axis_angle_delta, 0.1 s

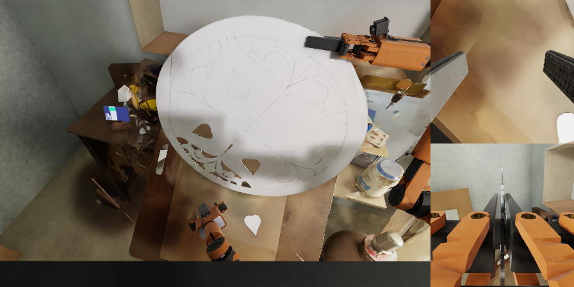R 505 -211 609, 33 94 -2, 93 -33 -13, 2. L 377 26 47, 60 11 -79, 47 -85 24, 73. Base. Camera 57 -1 789, 66 -1 -75, 0 -100 1

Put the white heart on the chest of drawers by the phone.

right position: 0.5 1.0 0.0; rotation: 0.01 0.07 1.00 1.3; gripper: 0.0
left rotation: -0.04 -0.72 -0.69 0.1
base: 0.0 0.0 -1.1
